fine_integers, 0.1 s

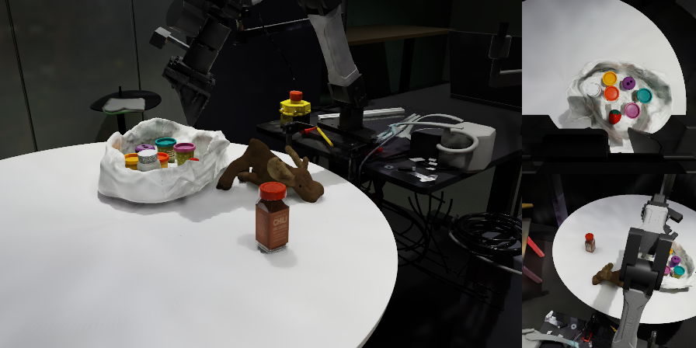R 464 -9 151, 43 -26 -86, -51 -86 0, 73. Camera 918 874 414, -54 -76 -37, -82 58 0
46425,-907,15072,27986,-7734,7539,7314

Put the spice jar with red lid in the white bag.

45850,7068,17235,28144,-6436,8509,7400
